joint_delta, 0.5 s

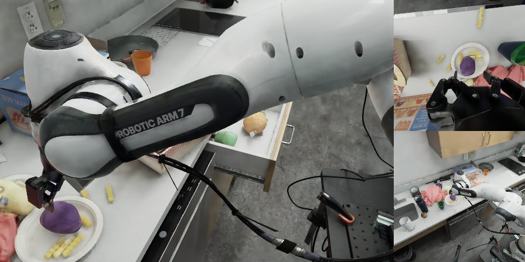R joints 26 43 -24 -75 21 128 14, 789 120 313, 23 5 -97, 26 96 11, 78. Camera 446 450 819, 16 -75 -65, -98 -21 0

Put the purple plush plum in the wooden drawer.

R477565504603499446525501
